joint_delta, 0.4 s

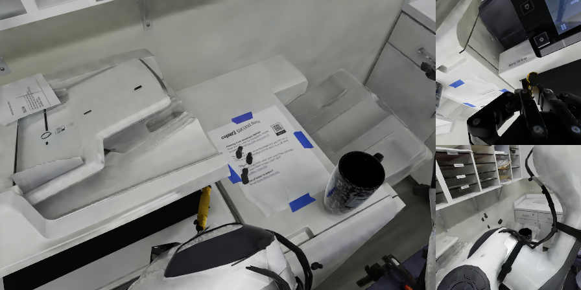R joints 9 2 35 -140 -49 133 119, 410 267 98, 40 -34 -85, 63 78 -1, 14. Camera 235 333 692, 48 -30 -82, -53 -85 0

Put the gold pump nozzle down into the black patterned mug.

R551242335431887406018486
